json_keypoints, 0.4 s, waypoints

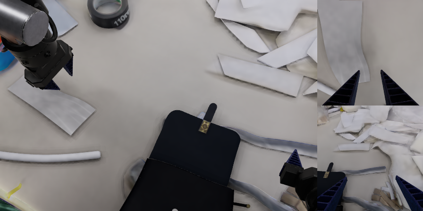R 432 -212 222, 78 14 -61, 17 -99 -2, 103. L 405 389 73, 9 -2 -100, 98 -19 9, 45. Camera 149 -8 879, 34 17 -92, 45 -89 0
{"right": {"points": [337.6, -228.6, 295.2, 421.4, -150.8, 223.5, 441.8, -272.5, 221.5]}, "left": {"points": [393.6, 391.4, 192.2, 436.5, 383.0, 75.7, 372.6, 395.3, 69.7]}}

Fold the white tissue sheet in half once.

{"left": {"points": [384.9, 394.7, 251.9, 428.4, 386.5, 135.6, 363.6, 398.7, 129.3]}}
